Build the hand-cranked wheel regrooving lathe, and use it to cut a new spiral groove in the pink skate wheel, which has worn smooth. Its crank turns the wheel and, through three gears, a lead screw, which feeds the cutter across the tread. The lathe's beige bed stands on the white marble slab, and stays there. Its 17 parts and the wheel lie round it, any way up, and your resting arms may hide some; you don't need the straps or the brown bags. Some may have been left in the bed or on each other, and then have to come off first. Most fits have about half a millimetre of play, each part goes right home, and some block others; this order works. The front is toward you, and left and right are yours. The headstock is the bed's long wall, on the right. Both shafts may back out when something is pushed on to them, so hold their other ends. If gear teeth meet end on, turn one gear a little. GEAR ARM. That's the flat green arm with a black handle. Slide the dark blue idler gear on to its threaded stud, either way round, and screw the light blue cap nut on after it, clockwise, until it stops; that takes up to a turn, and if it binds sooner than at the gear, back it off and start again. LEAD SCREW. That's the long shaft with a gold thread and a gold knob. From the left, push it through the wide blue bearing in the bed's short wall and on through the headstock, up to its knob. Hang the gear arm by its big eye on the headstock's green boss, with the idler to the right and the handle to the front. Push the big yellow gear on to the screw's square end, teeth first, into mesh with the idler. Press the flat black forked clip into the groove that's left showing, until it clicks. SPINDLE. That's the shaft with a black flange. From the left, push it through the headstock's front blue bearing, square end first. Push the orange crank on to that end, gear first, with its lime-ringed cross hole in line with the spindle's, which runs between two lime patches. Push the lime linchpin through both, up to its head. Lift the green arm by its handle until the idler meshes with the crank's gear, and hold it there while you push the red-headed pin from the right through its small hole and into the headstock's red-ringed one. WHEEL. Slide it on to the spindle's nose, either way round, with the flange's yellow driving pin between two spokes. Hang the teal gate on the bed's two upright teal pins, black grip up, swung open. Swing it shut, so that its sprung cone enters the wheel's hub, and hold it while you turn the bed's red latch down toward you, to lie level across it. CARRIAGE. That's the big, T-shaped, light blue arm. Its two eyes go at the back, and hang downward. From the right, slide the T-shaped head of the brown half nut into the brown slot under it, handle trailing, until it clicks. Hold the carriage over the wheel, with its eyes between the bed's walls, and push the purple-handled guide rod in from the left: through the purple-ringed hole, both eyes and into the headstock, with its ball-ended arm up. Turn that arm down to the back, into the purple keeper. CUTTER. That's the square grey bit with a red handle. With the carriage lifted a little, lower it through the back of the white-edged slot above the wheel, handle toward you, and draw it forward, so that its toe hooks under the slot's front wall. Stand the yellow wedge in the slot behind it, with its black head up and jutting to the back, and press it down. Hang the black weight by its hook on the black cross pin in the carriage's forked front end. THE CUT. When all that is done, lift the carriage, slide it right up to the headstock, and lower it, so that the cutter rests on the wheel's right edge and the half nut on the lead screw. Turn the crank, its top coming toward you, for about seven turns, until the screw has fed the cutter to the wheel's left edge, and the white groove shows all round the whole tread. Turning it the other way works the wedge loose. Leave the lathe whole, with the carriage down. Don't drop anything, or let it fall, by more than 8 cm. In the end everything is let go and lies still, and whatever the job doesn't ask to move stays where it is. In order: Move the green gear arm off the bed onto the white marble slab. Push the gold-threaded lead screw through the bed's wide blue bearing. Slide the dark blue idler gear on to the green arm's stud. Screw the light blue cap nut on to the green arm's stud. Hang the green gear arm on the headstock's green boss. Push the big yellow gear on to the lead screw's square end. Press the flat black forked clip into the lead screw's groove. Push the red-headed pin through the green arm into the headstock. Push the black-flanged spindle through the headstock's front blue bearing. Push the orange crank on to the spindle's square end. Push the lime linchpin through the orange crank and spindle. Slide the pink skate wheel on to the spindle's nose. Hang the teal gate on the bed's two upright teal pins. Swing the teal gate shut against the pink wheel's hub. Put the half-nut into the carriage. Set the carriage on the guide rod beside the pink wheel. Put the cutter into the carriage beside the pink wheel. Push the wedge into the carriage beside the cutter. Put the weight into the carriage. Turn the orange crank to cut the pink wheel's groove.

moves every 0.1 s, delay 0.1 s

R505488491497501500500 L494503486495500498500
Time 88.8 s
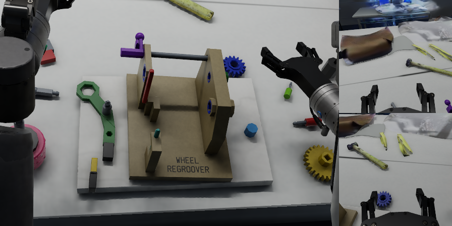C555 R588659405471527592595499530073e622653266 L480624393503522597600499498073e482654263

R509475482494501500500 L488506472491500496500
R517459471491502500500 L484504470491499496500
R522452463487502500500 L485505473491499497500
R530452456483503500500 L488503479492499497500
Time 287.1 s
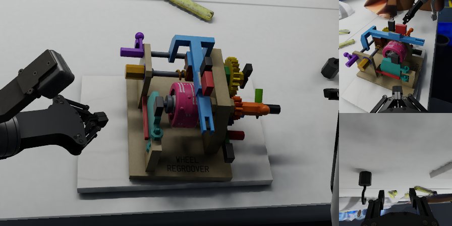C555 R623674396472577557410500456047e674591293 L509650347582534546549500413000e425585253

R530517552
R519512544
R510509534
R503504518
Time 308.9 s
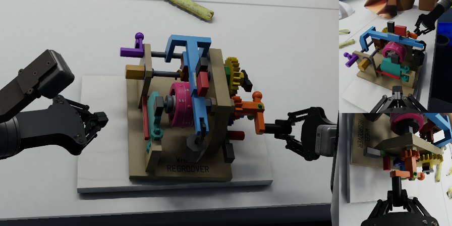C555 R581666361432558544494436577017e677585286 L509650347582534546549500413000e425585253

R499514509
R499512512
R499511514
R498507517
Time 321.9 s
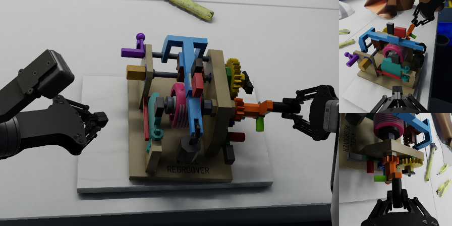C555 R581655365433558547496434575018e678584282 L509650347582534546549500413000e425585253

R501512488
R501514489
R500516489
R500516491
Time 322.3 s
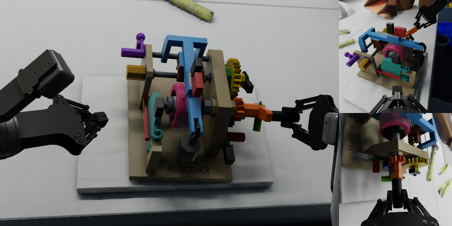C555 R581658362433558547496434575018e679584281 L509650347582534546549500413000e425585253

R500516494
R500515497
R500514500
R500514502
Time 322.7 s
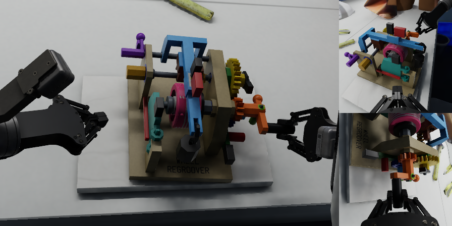C555 R581664360433558546496435576018e678585283 L509650347582534546549500413000e425585253

R500514505
R500513507
R500512509
R499511511e496510509
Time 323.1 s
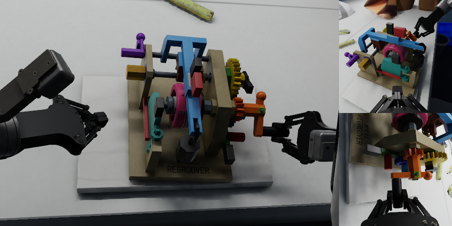C555 R581669362433558546495435576018e677587287 L509650347582534546549500413000e425585253

R499509515e495510509
R499507516
R499502517
R499498518
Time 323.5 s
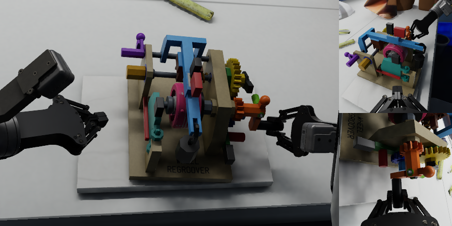C555 R581672368433558546496435576018e675590290 L509650347582534546549500413000e425585253

R500498511
R500498505
hold
hold
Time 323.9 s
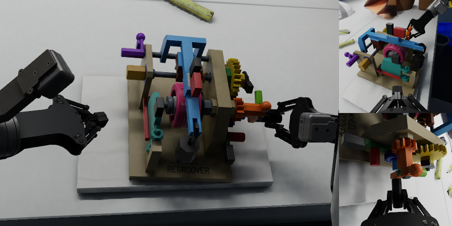C555 R580672371433558546496435576018e674590293 L509650347582534546549500413000e425585253

hold
hold
R500496508
R499493516
R499487517
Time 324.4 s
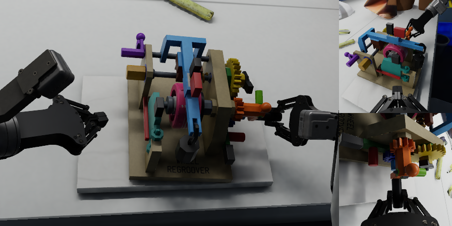C555 R580671373433559546495436576018e674590293 L509650347582534546549500413000e425585253

R499485514
R500482511
R500479509
R500478504
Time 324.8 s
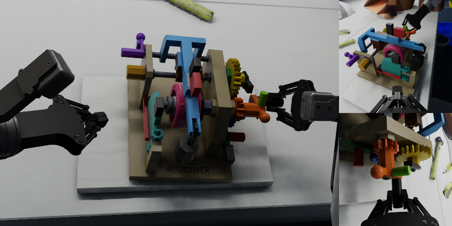C555 R580666377433559545495436577018e673590294 L509650347582534546549500413000e425585253

R500479500
R500481497
R500483495
R500485492
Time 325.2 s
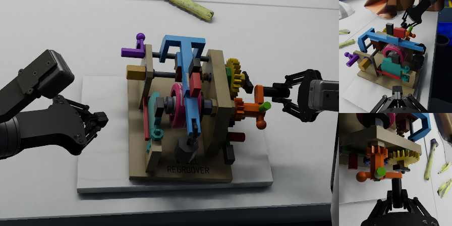C555 R580659377433559546495436576018e674588292 L509650347582534546549500413000e425585253

R500487490
R500489489
R500491488
R501494487
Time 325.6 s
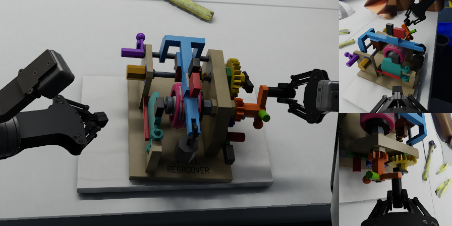C555 R580655373433559546496435576018e676586288 L509650347582534546549500413000e425585253

R501495487
R501498487
R501500487
R501502485
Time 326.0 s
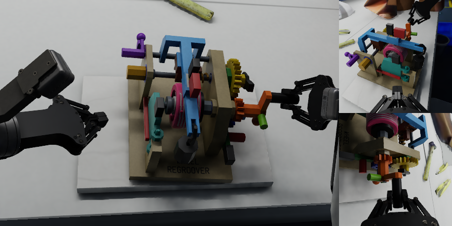C555 R581654369434559546496435576018e678585285 L509650347582534546549500413000e425585253

R500504485
R500507486
R500509486
R500512486
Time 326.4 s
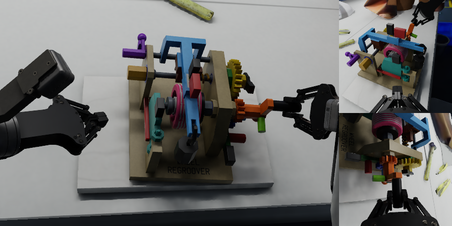C555 R581654365433558547496434575018e678585282 L509650347582534546549500413000e425585253

R500515485
R500518486497499499490
R500520486497499499490
R500521490
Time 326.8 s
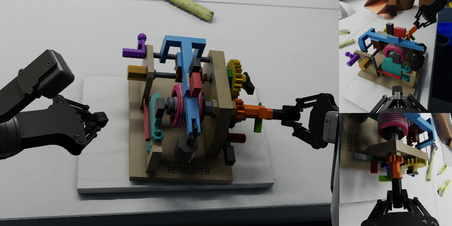C555 R581657362433557547496434575018e679585281 L509650347582534546549500413000e425585253

R500522493
R500517499
R501517501
R501517504
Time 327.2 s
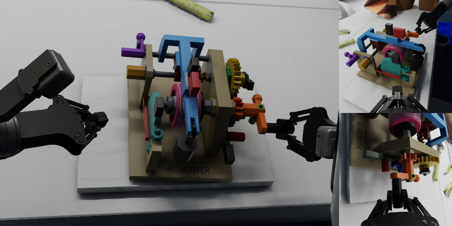C555 R581664360433558546495435576018e678586283 L509650347582534546549500413000e425585253

R501515506
R500514509
R500513511
R500510514
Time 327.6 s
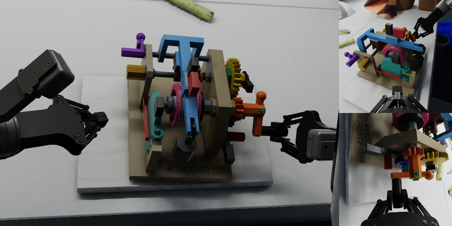C555 R581669363433559546495435576018e677588287 L509650347582534546549500413000e425585253

R500508516
R499504518e495510509
R499501519e495509508
R499496519
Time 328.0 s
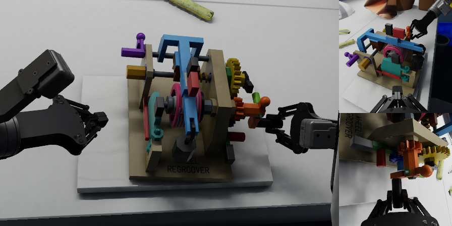C555 R580672369433559546495435576018e675591291 L509650347582534546549500413000e425585253

R499493518
R499488516
R500485514
R500482510
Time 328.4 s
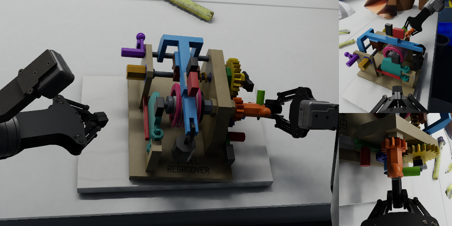C555 R580669375433559545495436577018e673592294 L509650347582534546549500413000e425585253

R500479507
R500486504
R499493502
R500497501
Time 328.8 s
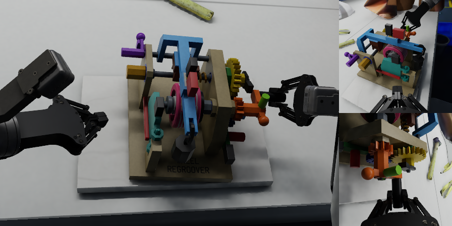C555 R580664377433559545495436576018e673590293 L509650347582534546549500413000e425585253

R500497501
R500497501
R500497501
R500497501
R500498501
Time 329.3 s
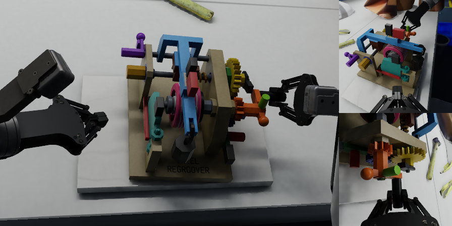C555 R580664378433559546495436576018e674590293 L509650347582534546549500413000e425585253

hold
hold
hold
R500493500
R500486500
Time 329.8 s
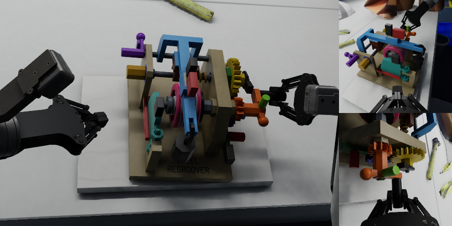C555 R580663378433559546495435576018e674590293 L509650347582534546549500413000e425585253

R500484497
R500485495
R500487492
R500489491
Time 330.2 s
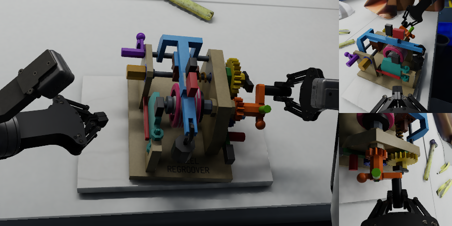C555 R580658376433559546495436576018e675588291 L509650347582534546549500413000e425585253

R500491489
R500492488
R501495487
R501497487
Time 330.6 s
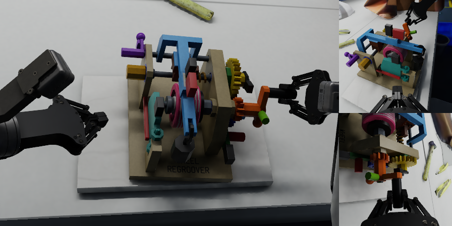C555 R580654372433559546495435576018e677587287 L509650347582534546549500413000e425585253

R501499487
R501501487
R501503488
R501504488
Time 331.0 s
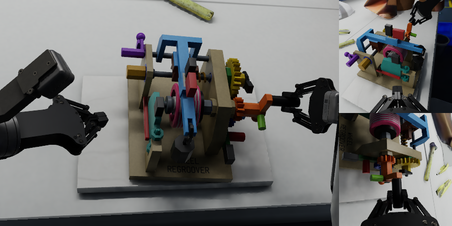C555 R581654367433559546495435576018e678586283 L509650347582534546549500413000e425585253

R501507487
R501509487
R501511488
R501513488
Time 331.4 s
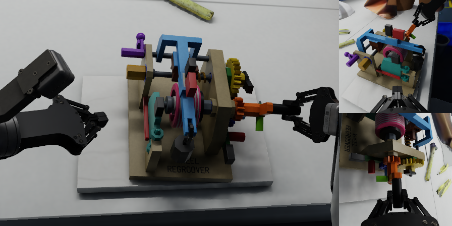C555 R581655364433558547496434575018e679585281 L509650347582534546549500413000e425585253

R501516487
R501519487497499499490
R500522488497499499490
R500522491
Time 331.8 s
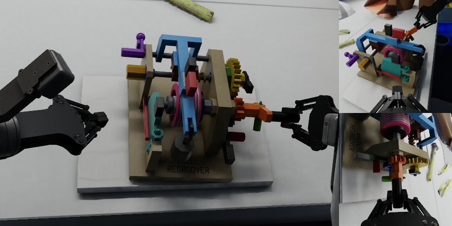C555 R581658362433557547496434575018e679585281 L509650347582534546549500413000e425585253

R501522494
R501520498
R501519502
R501518505
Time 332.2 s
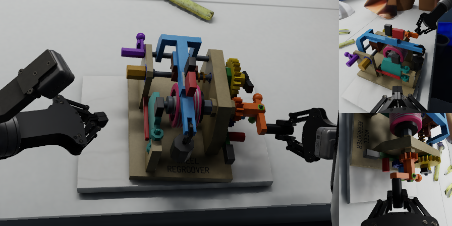C555 R581665360433558546495435576018e678587283 L509650347582534546549500413000e425585253

R500516508
R500515510
R500512513
R500510515
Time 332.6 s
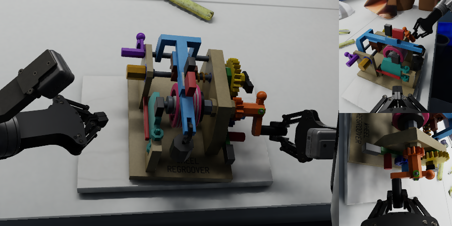C555 R581670363433559545495435576018e676589287 L509650347582534546549500413000e425585253

R499507518
R499504519
R499498519
R499495518e496507506
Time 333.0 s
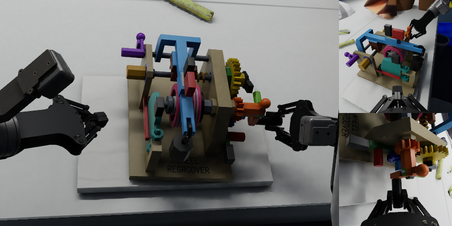C555 R580672371433559546495435576018e674591291 L509650347582534546549500413000e425585253

R499490517e497505504
R499489513
R499487509
R499484508
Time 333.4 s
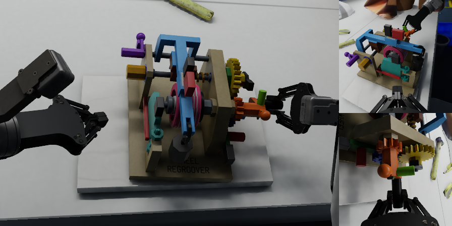C555 R580667377433559545495436576018e673592293 L509650347582534546549500413000e425585253

R500483504
R500482501
R500483497
R501484495
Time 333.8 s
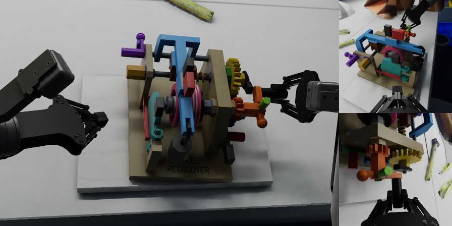C555 R580661378433559545495436576018e674591292 L509650347582534546549500413000e425585253

R501487493
R501489491
R501491489
R501493488
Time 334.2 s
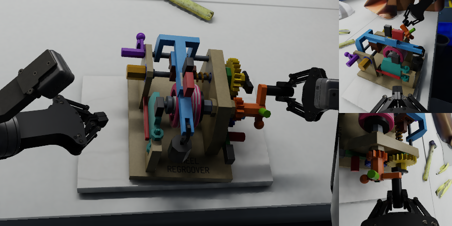C555 R580656374433559545495435576018e676589289 L509650347582534546549500413000e425585253

R500497492
R500499497
hold
hold
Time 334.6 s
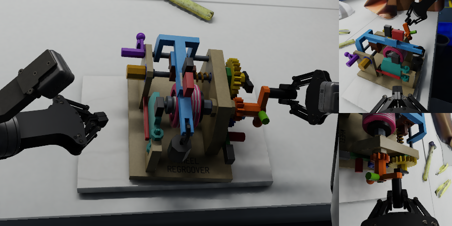C555 R580654372433559546495435576018e677588287 L509650347582534546549500413000e425585253

hold
R500499494
R501497490
R501499487
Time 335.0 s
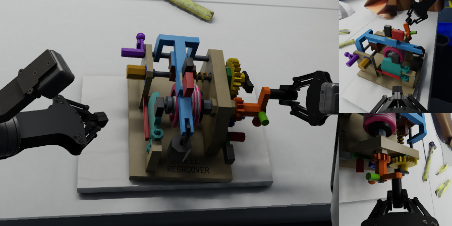C555 R580654371433559546495435576018e677587286 L509650347582534546549500413000e425585253

R501500487
R501502487
R501504487
R501506488
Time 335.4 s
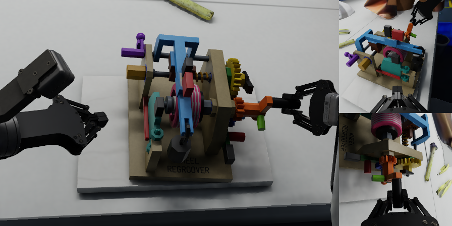C555 R581654366433559546495435576018e678586283 L509650347582534546549500413000e425585253

R501508488
R501510488
R501513488
R501515488
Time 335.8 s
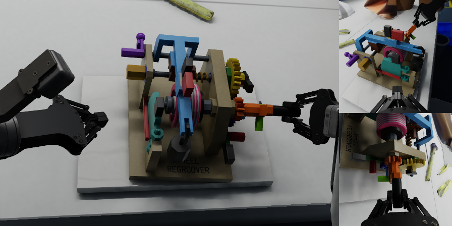C555 R581655363433558547496434575018e679586281 L509650347582534546549500413000e425585253

R501518488
R501522489497499499490
R500522490
R500522495
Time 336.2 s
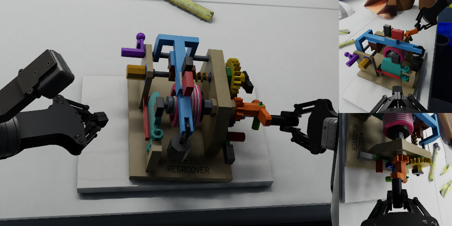C555 R581660361433558546495434575018e679586281 L509650347582534546549500413000e425585253

R500520498
R500518502
R500517505
R500516508
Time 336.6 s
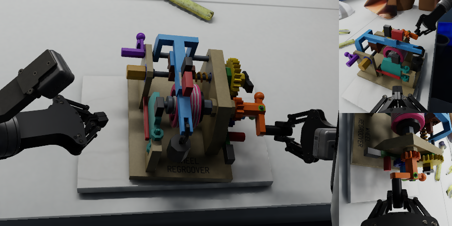C555 R581666361433559545495435576018e678588283 L509650347582534546549500413000e425585253

R499515510
R499512514
R499510516
R499506518
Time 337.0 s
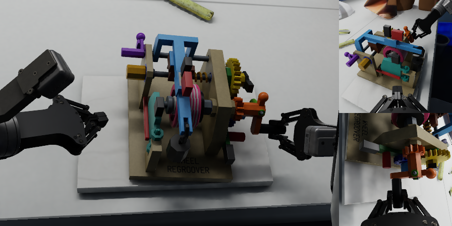C555 R581671365433559545495436576018e676591288 L509650347582534546549500413000e425585253

R499503519
R499497519
R499493518
R499495511
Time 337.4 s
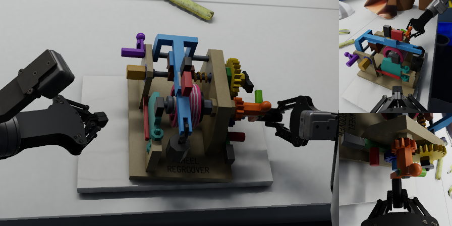C555 R580671372433559545495436577018e674592292 L509650347582534546549500413000e425585253

R499498504
hold
hold
hold
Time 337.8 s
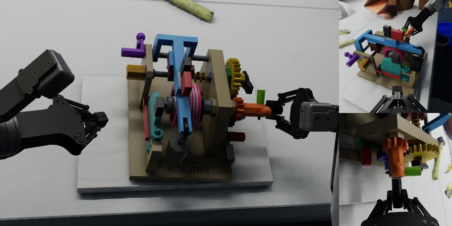C555 R580670374433559545495435576018e674592293 L509650347582534546549500413000e425585253

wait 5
R500500500500500500520
R500500500500500500520
R500499500500500500517
hold
R505495496
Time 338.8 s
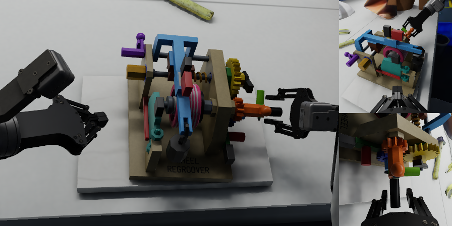C555 R580670375433559545495435576036e674592292 L509650347582534546549500413000e425585253

R510491492
R513485490501500501500
R512482489502499501500
R514475485490498506500
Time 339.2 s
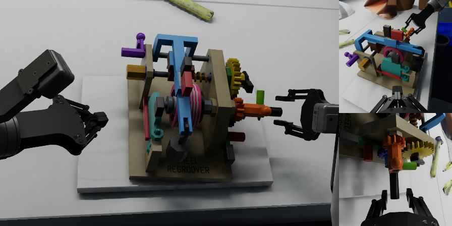C555 R584666372433558546495435576036e676590288 L509650347582534546549500413000e425585253

R515469482477498511500
R522459486469500514500
R525456485463500515500
R521470493467501513500
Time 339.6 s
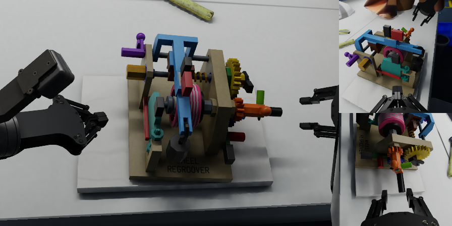C555 R590653363422559521502468595036e678586284 L509650347582534546549500413000e425585253

R514487499472501510500
R506499499485500504500
R503501502496501500500
hold
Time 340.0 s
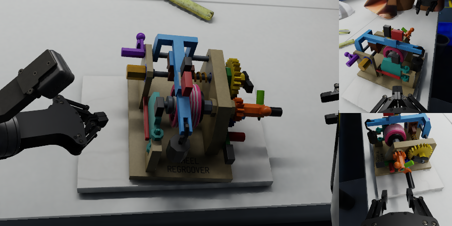C555 R595648361415553504505500600036e677587287 L509650347582534546549500413000e425585253

hold
hold
L499500500500500500540
L499500500500500500540
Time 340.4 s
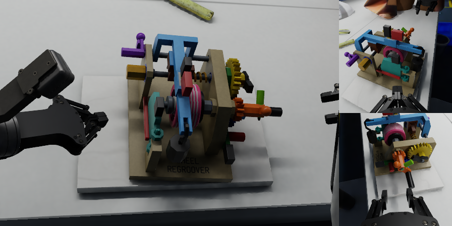C555 R595648361416553504505500600036e677587287 L509650347582534546549500413004e425585253

L499500500500500500532
L500499500500500500512
hold
hold
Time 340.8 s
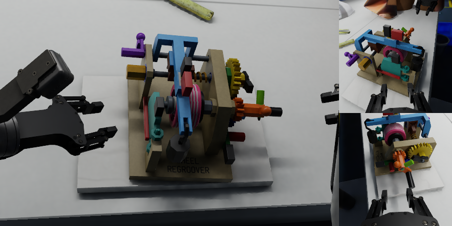C555 R595648361416553504505500600036e677587287 L508650347582534546549500413039e425585253

hold
hold
hold
hold
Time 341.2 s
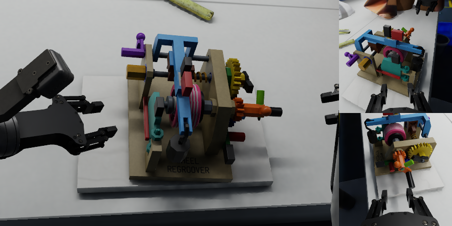C555 R595648361416553504505500600036e677587287 L508650347582534546549500413039e425585253

hold
hold
hold
hold
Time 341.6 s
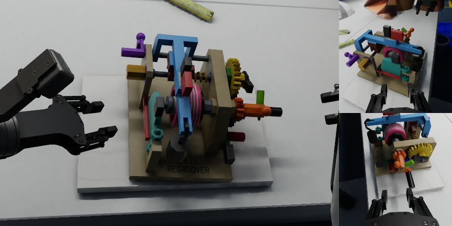C555 R595648361416553504505500600036e677587287 L508650347582534546549500413039e425585253

hold
hold
hold
hold
